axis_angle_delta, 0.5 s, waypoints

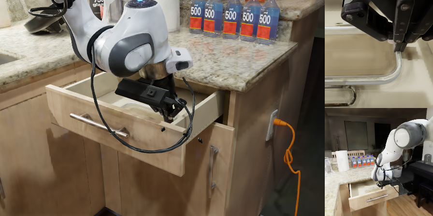R 684 59 -109, 31 -3 -95, -9 -100 0, 3. Camera -39 -345 328, 78 46 -43, 51 -86 0

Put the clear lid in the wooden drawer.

position: -0.2 0.1 0.2; rotation: 0.04 0.86 0.51 0.1; gripper: 0.0
